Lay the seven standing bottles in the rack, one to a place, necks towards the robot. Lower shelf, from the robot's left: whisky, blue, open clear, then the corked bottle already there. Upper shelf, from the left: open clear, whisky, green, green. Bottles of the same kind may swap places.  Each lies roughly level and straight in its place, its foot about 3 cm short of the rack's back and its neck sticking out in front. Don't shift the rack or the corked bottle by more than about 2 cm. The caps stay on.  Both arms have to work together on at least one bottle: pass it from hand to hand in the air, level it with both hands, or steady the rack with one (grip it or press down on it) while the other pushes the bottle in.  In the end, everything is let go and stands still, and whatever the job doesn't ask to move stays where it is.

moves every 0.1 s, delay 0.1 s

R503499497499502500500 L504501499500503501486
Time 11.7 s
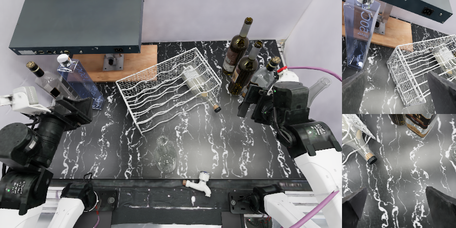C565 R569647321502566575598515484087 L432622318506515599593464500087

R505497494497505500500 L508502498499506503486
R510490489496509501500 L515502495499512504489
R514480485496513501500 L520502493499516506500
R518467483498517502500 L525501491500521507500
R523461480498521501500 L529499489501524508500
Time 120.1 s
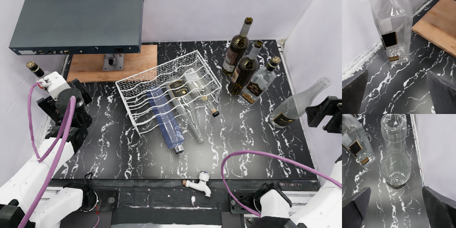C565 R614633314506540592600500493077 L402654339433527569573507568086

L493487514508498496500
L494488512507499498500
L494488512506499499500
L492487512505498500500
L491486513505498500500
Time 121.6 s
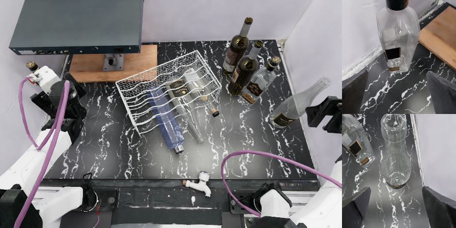C565 R614633314506540592600500493077 L397652344430526567570501572086

hold
hold
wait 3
L497500503500499501500
L493499508
L484501519501496501500
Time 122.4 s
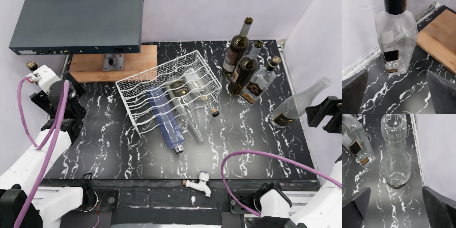C565 R614633314506540592600500493077 L397651344431525568570500572086

L477502528500495501500
L482501523501496500500
L482501521
L484499516502501501500
L483498517
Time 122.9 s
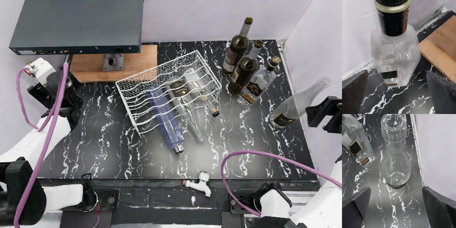C565 R614633314506540592600500493077 L390653352427525564566501575086

L485501516
L488501514
L490500512
L491499510
L494500508
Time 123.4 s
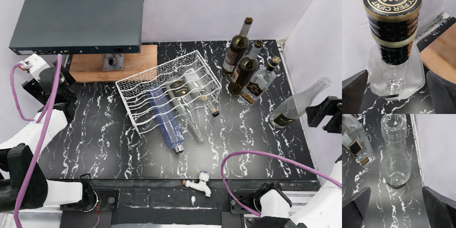C565 R614633314506540592600500493077 L384654357427525564566501575086

L495500507500500500500
L494501506
L492502506499499500500
L492503504
L495503503499499500486
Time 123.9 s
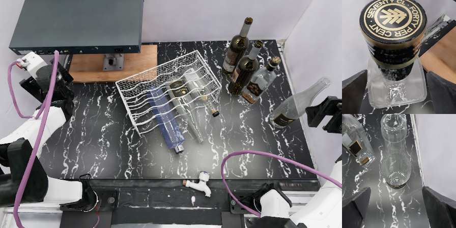C565 R614633314506540592600500493077 L381654359427525564566501575086

L498502502500500500486
L500501502500500500489
hold
hold
hold
hold
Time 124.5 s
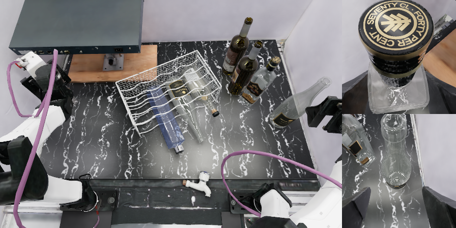C565 R614633314506540592600500493077 L380654359426525563565501576073

hold
L500500500500500500488
L500499500500500500488
L500500500500500500491
L500500500500500500495
